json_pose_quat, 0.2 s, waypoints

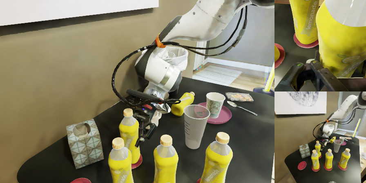R 588 233 94, -10 83 -54, 99 13 2, 61. Camera 219 573 564, 61 -65 -46, -75 -66 -5
{"arm": {"position": [0.588, 0.233, 0.094], "rotation": [0.355, -0.576, -0.663, -0.321], "gripper": 0.061}}

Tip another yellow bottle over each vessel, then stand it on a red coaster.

{"arm": {"position": [0.588, 0.233, 0.091], "rotation": [0.358, -0.581, -0.659, -0.317], "gripper": 0.021}}
